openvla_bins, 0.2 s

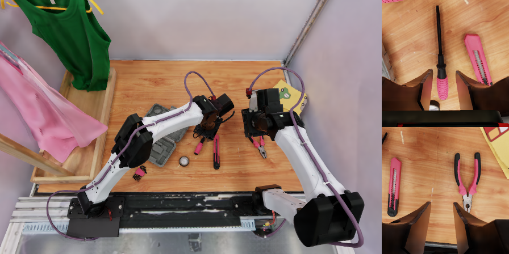R 229 13 799, -7 -5 100, 98 -17 6, 36. L 60 40 890, 11 25 96, 89 40 -20, 36. Camera 844, 2 -47 -88

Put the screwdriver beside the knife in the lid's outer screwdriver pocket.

128 128 128 128 128 128 104 128 131 133 128 128 128 103
